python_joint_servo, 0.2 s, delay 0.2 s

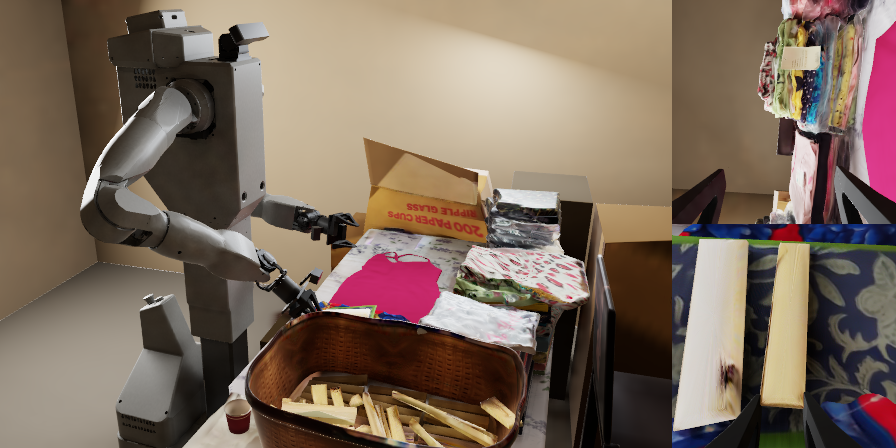R joints -37 -70 87 118 -79 2 -42, 461 -256 146, 75 11 -65, 15 -99 0, 25. L joints -36 9 -1 -118 -80 -19 -6, 407 171 222, 93 -38 -2, -6 -9 -99, 68. Camera 1041 -1637 961, -34 88 -34, 93 36 0
right.servo_j([-0.642, -1.230, 1.519, 2.051, -1.379, 0.040, -0.730])
right.gripper.move(0.025)
left.servo_j([-0.627, 0.157, -0.010, -2.055, -1.393, -0.326, -0.109])
left.gripper.move(0.068)

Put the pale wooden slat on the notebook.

right.servo_j([-0.638, -1.223, 1.522, 2.041, -1.373, 0.049, -0.729])
right.gripper.move(0.021)
left.servo_j([-0.624, 0.158, -0.008, -2.055, -1.392, -0.327, -0.110])
